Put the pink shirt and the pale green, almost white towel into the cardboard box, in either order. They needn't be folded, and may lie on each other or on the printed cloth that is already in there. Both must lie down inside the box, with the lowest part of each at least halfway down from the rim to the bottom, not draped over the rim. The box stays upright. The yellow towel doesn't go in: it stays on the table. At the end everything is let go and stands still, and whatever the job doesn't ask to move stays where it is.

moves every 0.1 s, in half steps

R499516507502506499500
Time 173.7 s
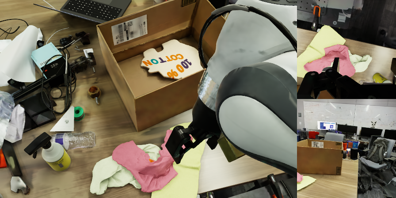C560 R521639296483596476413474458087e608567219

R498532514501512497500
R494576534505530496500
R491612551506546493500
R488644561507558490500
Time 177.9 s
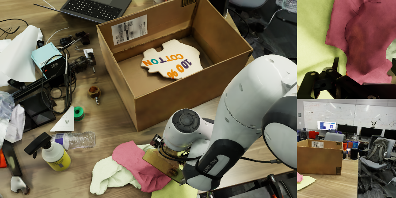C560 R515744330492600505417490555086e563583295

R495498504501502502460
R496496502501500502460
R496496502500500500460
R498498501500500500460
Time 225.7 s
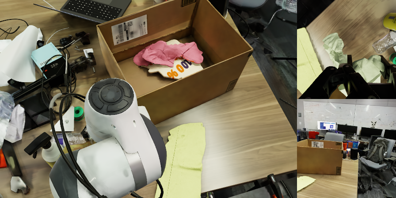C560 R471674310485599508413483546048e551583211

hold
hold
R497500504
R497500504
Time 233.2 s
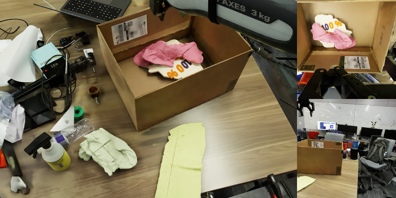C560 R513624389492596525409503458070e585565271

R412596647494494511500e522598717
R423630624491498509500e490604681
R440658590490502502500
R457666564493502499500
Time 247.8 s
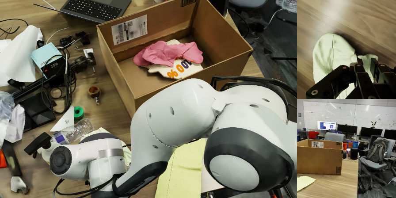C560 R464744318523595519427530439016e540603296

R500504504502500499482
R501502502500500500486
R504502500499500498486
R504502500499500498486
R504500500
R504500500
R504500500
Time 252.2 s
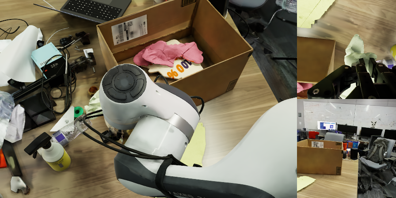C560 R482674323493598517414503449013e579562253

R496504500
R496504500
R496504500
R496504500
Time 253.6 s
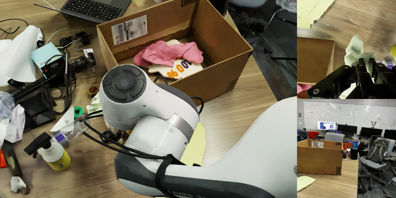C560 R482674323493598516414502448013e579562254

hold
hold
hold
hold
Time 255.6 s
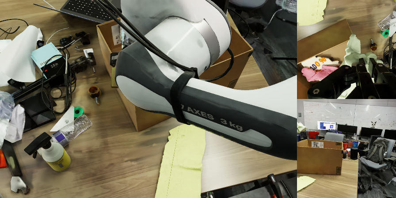C560 R492639350490598519401489502013e583561252

R527504615492568511490
R526504618492568511490
R525502621492568511490
R526500622492568511490
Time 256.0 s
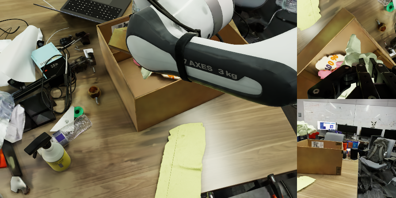C560 R497639367490598519408483535013e582563263

R526500622492570511490
R524504619490570511490
R522508613490568511490
R519518603490568511490
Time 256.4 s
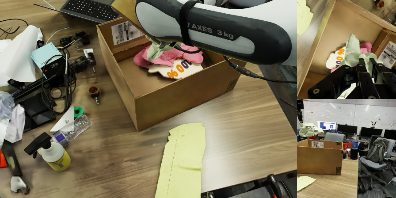C560 R502641385490598519426480564013e581566276

R518526595492568511490
R515544590492562511490
R513560584493554508490
R507596576494536505490
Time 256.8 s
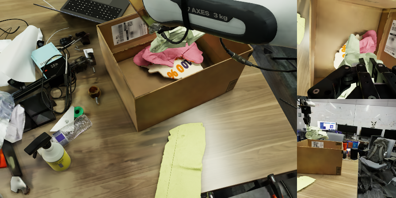C560 R506648397491598518448480583013e580572287

R502626572495522503490
R492652554496512502490
R487664539498508501490
R486666526500506500490
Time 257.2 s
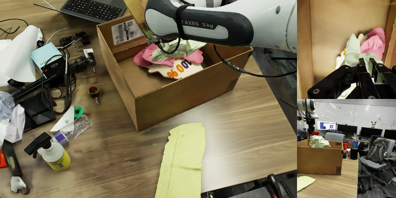C560 R507671405492599515452483586013e578579298

R488666517
R490662511500506500490
R493656508e468556546
R494634507502504499490e469552537
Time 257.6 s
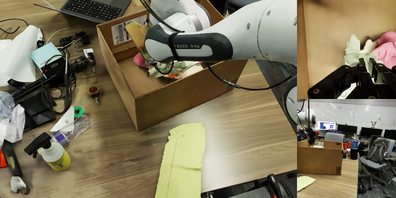C560 R506697406492599513452485587013e575588306

R494614507
R493594503
R494580505
R496576506503506501490
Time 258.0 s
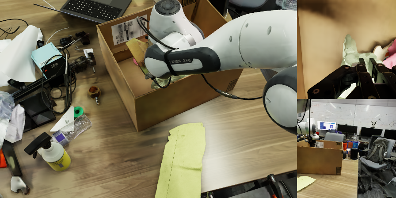C560 R506713406493599512452486586012e572595311

R497578508503506501490
R495566509503506501490
R493554510504506503490
R492532511504506503490
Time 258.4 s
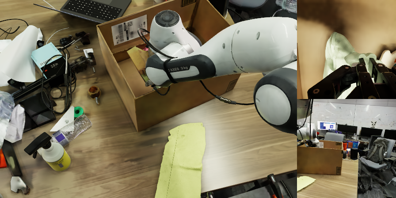C560 R506722406493599512452486587012e570600314

R492518511505504502490
R494514505
R495514504
R496512502
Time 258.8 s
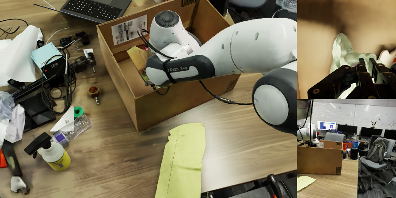C560 R506723407493599513453485587012e570601314

R496512502
R497512499
R496508497
hold
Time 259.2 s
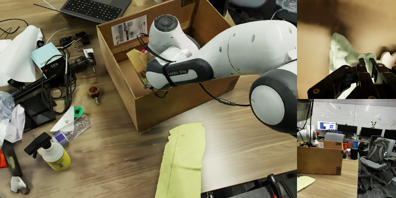C560 R505726407493599514454484587012e569602315

R500490500
R503488501
R503488501
R503488501
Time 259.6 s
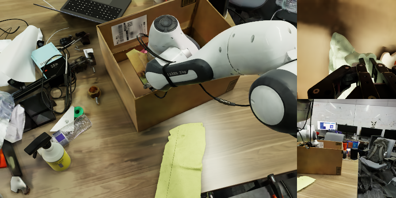C560 R505725407493599514454484587012e569602315

R503490501
R504492498
R504496498
R505500496
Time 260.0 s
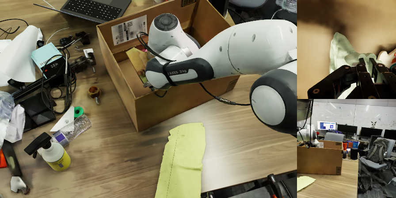C560 R505724407493599515454483587012e569602314

R505502496
R504502494
R504502494
R504502494
R502500495
R503498496
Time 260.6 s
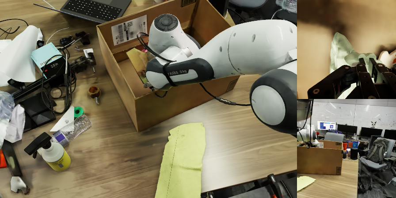C560 R505725407493599515454484587012e569602314

hold
hold
R501498497498500501540
R499500498498500501540
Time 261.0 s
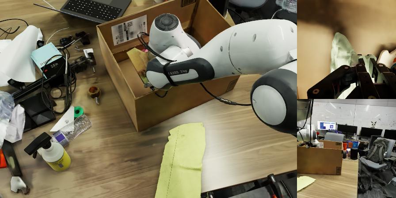C560 R505724407493599515454484587019e570601314

R497500499498500501540
R496500497498500501540
R496500497498500501532
R495500498498500501523
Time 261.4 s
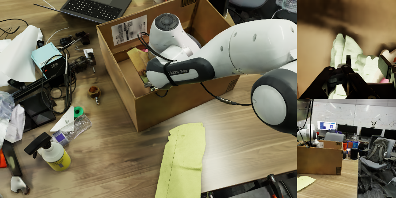C560 R506724407493599514454484587056e570601314

R495500498498500501514
R495500498498500501505
R495500498
hold
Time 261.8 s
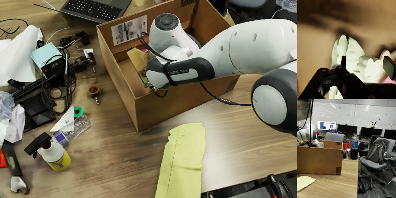C560 R505724407493599514454485588065e570601314

hold
hold
hold
R500500504
R500500504
R500500504
R500502504
R500502504
R500502504
R502502504
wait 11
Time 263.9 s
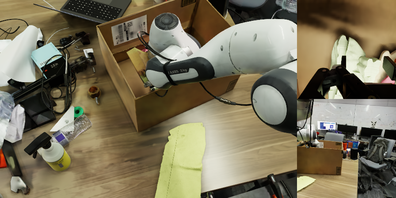C560 R505724407493599514454485588065e570601314

hold
R500482500
R503464496
R507416490
R514372482
R521330475
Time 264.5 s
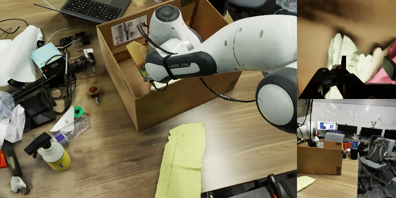C560 R505714408492599514454484588065e571597312

R530310464
R534306455
R538312449
R538332449
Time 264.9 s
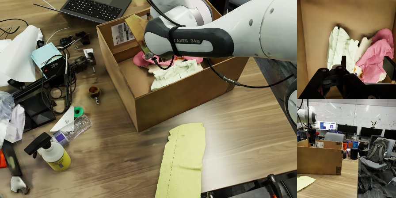C560 R506685407491599514454483587065e575585303

R537350452
R533392458
R530426466
R525464473
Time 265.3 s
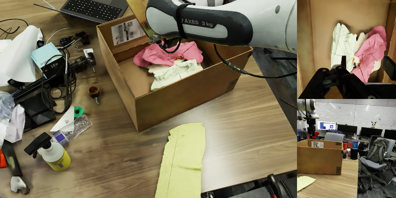C560 R509667404491599514454483587065e578578296

R520490477e501482473
R518502481
R518504483
R517502485
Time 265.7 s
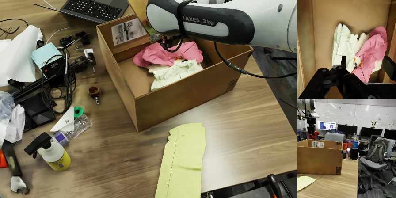C560 R509666403491599513454484587065e578577295

R516500486
R514498487
R510496489
R506496493
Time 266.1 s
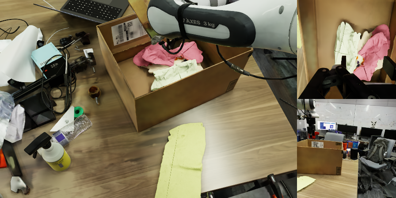C560 R511666401493599513454485587065e578576293

hold
hold
R496504506
R494504507
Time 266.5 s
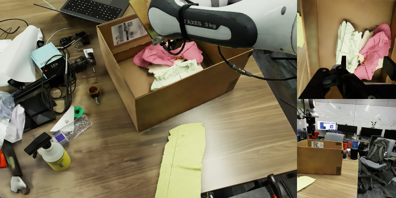C560 R512666400493599513454485587065e578575292

R494502507
R494502507
R495502504
R495504504
